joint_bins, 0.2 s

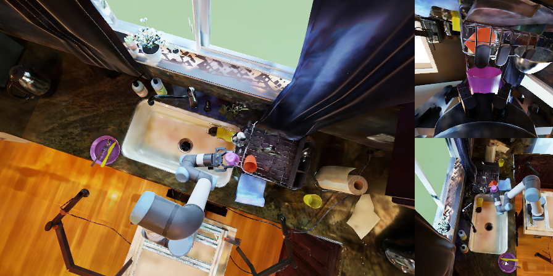R joints -186 -65 131 -105 -211 -43, 493 -126 162, 32 -89 33, 95 29 -13, 68. Camera 396 -20 1271, 15 5 -99, 30 -95 0

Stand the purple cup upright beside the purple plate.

130 122 127 133 129 126 84
